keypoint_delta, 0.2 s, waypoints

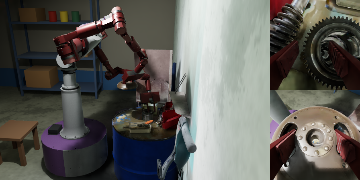R -61 588 1774, -43 71 56, 80 1 60, 57. L 141 856 1824, 12 88 -46, -97 0 -25, 47. Camera 923, 0 34 94, 100 0 0

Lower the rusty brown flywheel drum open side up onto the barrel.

R500500500533501524467500475 L499496502504500502496500500
